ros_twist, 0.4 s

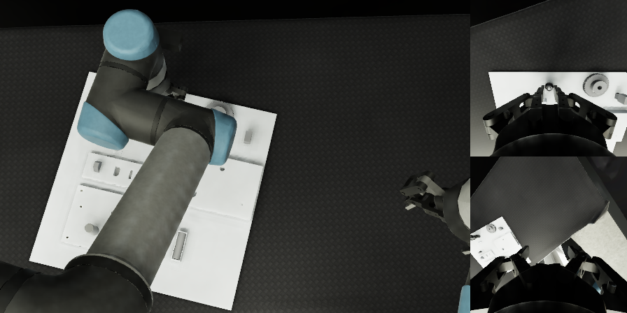R 331 -244 318, -1 2 -100, -67 -74 -1, 85. L 622 168 43, 0 0 -100, -28 -96 0, 22. Camera 246 34 1099, 24 -1 -97, -5 -100 0

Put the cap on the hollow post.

right_twist: {linear: {x: 0.000, y: 0.000, z: 0.000}, angular: {x: 0.00, y: 0.00, z: 0.00}}
right_gripper: {position: 0.085}
left_twist: {linear: {x: -0.022, y: -0.087, z: 0.017}, angular: {x: 0.01, y: 0.02, z: 0.00}}
left_gripper: {position: 0.045}
